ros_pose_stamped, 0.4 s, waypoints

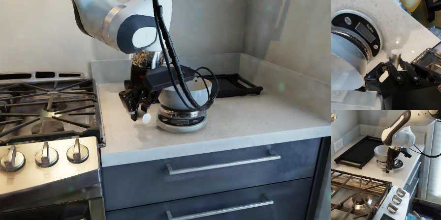R 669 -148 45, 18 21 -96, -80 59 -2, 32. Camera -89 -389 369, 91 19 -36, 21 -98 0
pose: {position: {x: 0.6694, y: -0.1484, z: 0.0448}, orientation: {x: -0.447, y: 0.884, z: 0.053, w: 0.129}}
gripper: {position: 0.0315}

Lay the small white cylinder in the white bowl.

pose: {position: {x: 0.6543, y: -0.1449, z: 0.0562}, orientation: {x: -0.449, y: 0.882, z: 0.068, w: 0.124}}
gripper: {position: 0.0000}
